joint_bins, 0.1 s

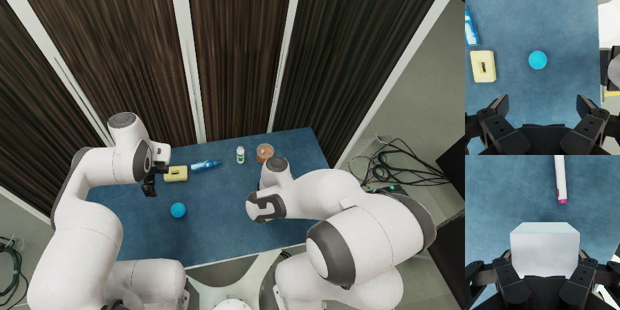R joints 12 -16 4 -172 0 157 36, 305 -167 98, 2 -2 -100, -90 -43 -1, 67. L joints 0 -41 0 -155 -1 112 45, 323 246 301, -2 -1 -100, -100 0 2, 85. Camera -140 -4 1143, 56 -3 -83, -6 -100 -1

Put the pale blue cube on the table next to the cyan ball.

128 128 128 128 128 128 128 81 128 128 128 128 128 128 128 255
